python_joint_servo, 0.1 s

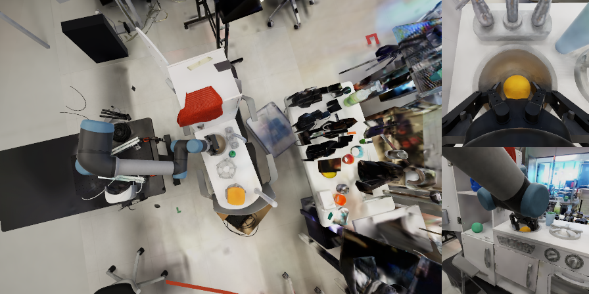R joints -194 -52 89 -148 -82 -21, 773 -15 66, 37 5 -93, 14 -99 0, 70. Camera 787 -155 1200, 2 11 -99, 98 -20 0
arm.servo_j([-3.380, -0.900, 1.551, -2.576, -1.434, -0.358])
arm.gripper.move(0.070)

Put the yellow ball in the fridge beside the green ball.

arm.gripper.move(0.030)
